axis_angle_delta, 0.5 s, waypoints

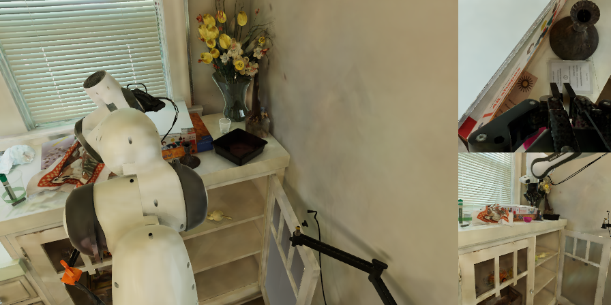R 752 -279 130, 20 -44 -88, -96 -28 -7, 11. Camera -123 -2 718, 67 -46 -58, -57 -82 0

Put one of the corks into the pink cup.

position: 0.1 5.8 -2.1; rotation: -0.41 0.55 -0.73 1.9; gripper: 0.0
